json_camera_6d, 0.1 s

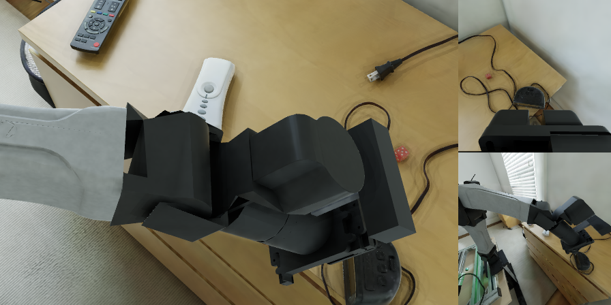R 101 106 561, 71 30 64, 8 86 -50, 0. Camera 662, 0 -51 -86
{"arm": {"position": [0.101, 0.106, 0.561], "rotation": [0.701, -0.408, -0.585, 0.084, 0.862, -0.500], "gripper": 0.000}}

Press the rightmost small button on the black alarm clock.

{"arm": {"position": [0.102, 0.120, 0.570], "rotation": [0.721, -0.380, -0.579, 0.050, 0.863, -0.503], "gripper": 0.000}}
